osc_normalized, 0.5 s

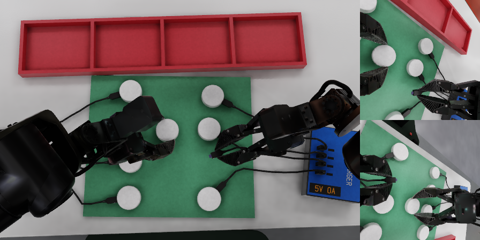R 406 -88 51, -22 70 -67, 95 30 0, 12. L 454 29 26, 26 -56 -79, -90 -43 0, 48. Camera 298 4 842, 21 -1 -98, 1 -100 1

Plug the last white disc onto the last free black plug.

[0.000, 0.000, 0.000, 0.000, 0.000, 0.000, 1.00, -0.210, -0.091, 0.106, -0.008, 0.004, -0.228, 0.28]
